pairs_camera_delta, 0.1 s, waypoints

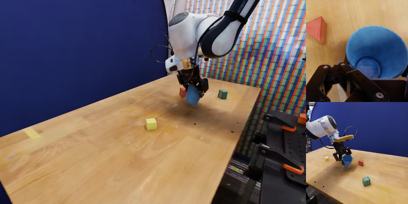R 193 -41 751, 33 66 68, 67 34 -66, 72. Camera 330, 3 -91 -41

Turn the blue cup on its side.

position x=-20 y=+10 z=-23 rotation rx=-16.0 ry=-7.4 rz=+14.4 grip=-40
